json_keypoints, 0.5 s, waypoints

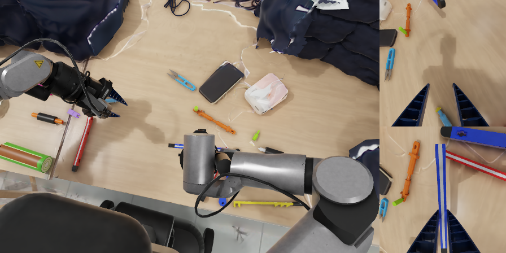R 312 -110 75, 27 4 -96, -95 -16 -27, 12. L 371 158 79, -1 -65 -76, -90 33 -27, 40. Camera 189 -120 911, 21 6 -98, 26 -97 0
{"right": {"points": [279.9, -114.9, 190.7, 327.4, -107.7, 79.6, 297.1, -112.9, 70.9]}, "left": {"points": [372.1, 236.0, 170.6, 343.6, 168.2, 71.1, 397.7, 148.1, 87.4]}}

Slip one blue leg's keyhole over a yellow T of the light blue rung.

{"right": {"points": [279.9, -115.1, 190.7, 321.7, -108.9, 77.9, 302.8, -112.2, 72.5]}, "left": {"points": [362.5, 355.7, 143.2, 359.7, 265.3, 58.7, 417.7, 284.1, 58.6]}}
